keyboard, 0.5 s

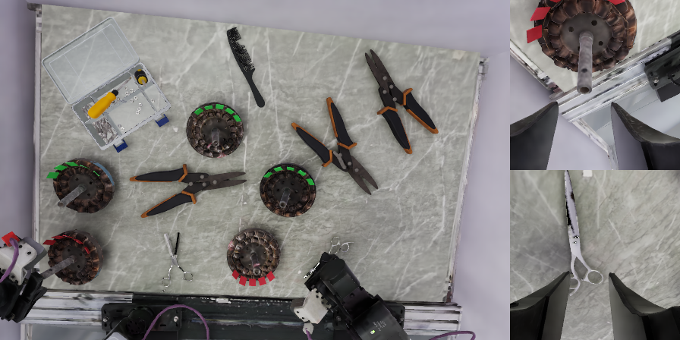R 248 745 -323, -19 98 -8, -64 -5 77, 38. L -409 645 -300, 24 97 1, 83 -20 -52, 52. Camera 804, 8 99 -11, 100 -8 0

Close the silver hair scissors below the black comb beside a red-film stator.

L> x1
